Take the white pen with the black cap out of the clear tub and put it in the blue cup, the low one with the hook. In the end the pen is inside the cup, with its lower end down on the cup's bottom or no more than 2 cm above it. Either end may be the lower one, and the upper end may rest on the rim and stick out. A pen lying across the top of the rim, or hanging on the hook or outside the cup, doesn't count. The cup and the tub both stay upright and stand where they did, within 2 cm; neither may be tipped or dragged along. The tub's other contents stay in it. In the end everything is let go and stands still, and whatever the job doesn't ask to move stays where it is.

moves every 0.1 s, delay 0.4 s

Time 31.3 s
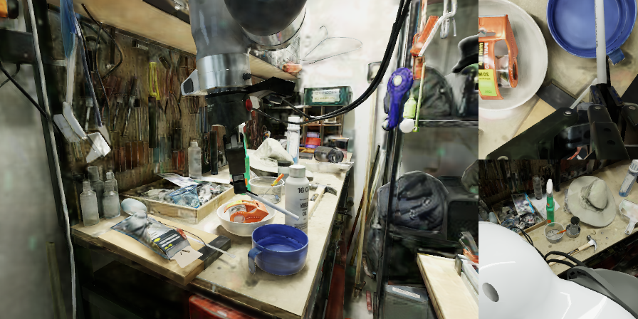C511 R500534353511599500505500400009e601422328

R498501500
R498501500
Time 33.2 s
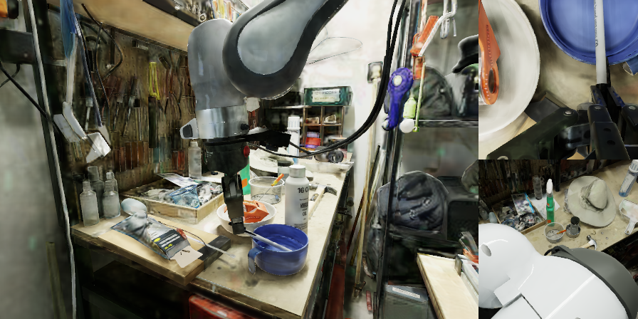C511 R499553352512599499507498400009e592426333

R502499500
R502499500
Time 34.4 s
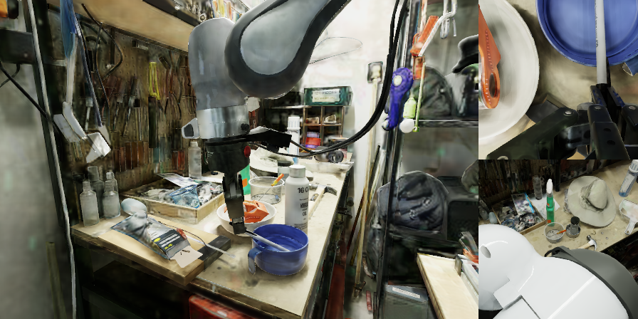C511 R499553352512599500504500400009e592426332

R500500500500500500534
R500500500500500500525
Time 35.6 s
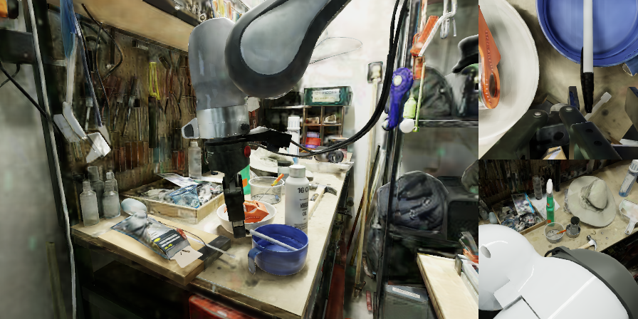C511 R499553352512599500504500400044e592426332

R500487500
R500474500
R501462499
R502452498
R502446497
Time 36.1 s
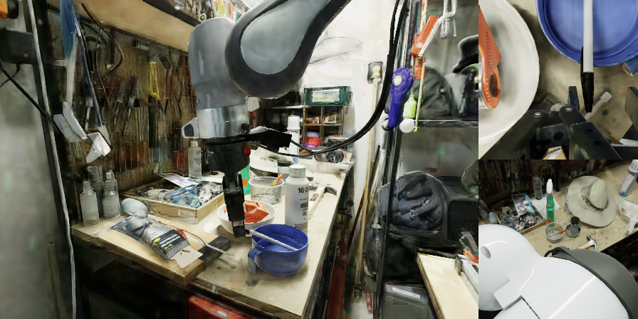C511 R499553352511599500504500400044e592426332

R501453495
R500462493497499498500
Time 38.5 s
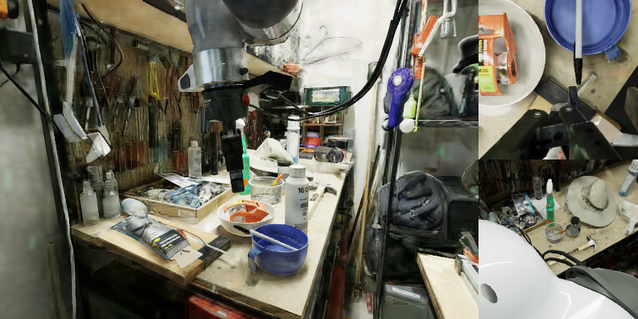C511 R499532352512599500505499400044e600422328

hold
hold
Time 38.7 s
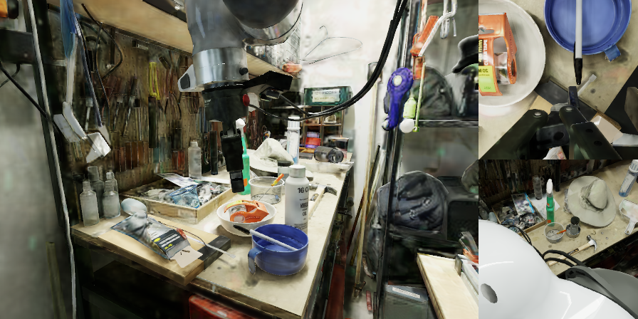C511 R499532352512599500505499400044e600422328

hold
hold
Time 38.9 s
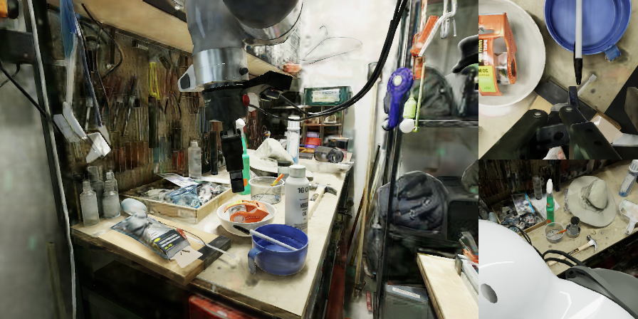C511 R499532352512599500505499400044e600422328

hold
hold
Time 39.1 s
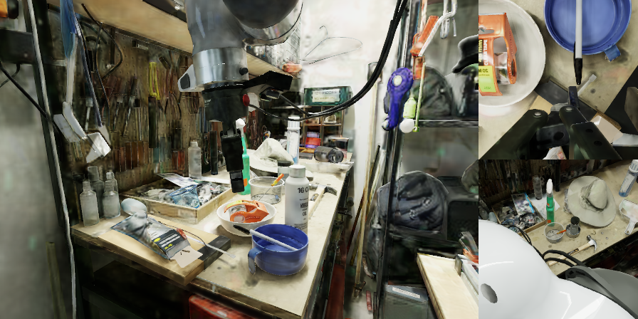C511 R499532352512599500505499400044e600422328

done
